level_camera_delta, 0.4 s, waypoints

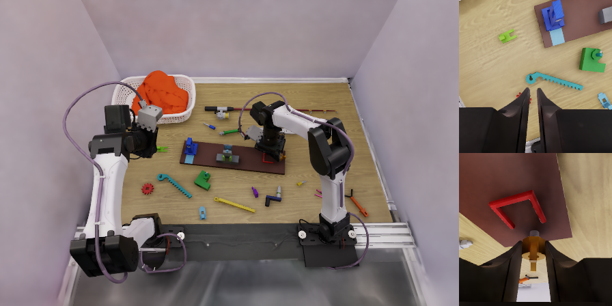R 200 898 493, 9 99 -6, 43 2 90, 27. L -250 727 429, 25 77 59, 92 0 -38, 10. Camera 938, 0 87 49, 100 -1 0

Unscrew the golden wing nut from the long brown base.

R499497497500451498473 L500500500500500500501
